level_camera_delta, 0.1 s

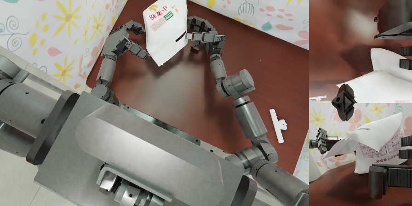R 143 810 429, -96 -14 24, -3 -79 -61, 123, tips -61 -30 152, -106 -174 145, -77 -188 143, -6 -90 64. L -59 820 374, 79 58 -19, -20 54 82, 123, tips -61 50 146, -93 189 127, -70 214 122, -11 105 33. Camera 932, 0 99 17, 100 0 0

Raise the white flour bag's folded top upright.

R512501504501499500499t500499500i500501500m500500500r500500500 L495499487503499504501t500500500i500501500m500500500r500500499
